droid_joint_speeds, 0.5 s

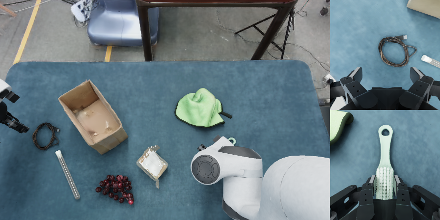R joints -14 13 15 -152 -87 160 88, 404 -226 33, 25 -28 -93, -74 -68 1, 31. L joints 21 14 5 -125 -2 140 15, 505 493 143, 0 0 -100, -55 -84 -1, 85. Camera 252 -38 876, 39 0 -92, 1 -100 0

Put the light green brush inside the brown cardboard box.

[0.37, -0.52, 0.03, -0.10, 1.62, -0.11, -1.37, 1.00, 0.00, 0.00, 0.00, 0.00, 0.00, 0.00, 0.00, 0.00]
